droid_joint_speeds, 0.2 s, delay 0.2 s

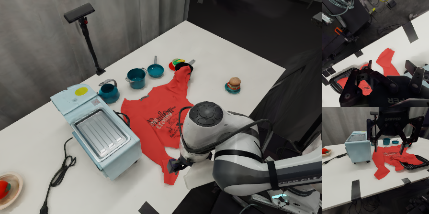R joints -5 -18 37 -143 14 128 60, 366 240 221, -3 2 -100, 62 79 -1, 88. Camera 334 481 893, 32 -50 -81, -83 -56 2

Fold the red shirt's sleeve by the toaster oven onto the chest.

[-0.12, 0.52, 0.13, 0.04, -0.52, 0.39, 0.84, 0.00]
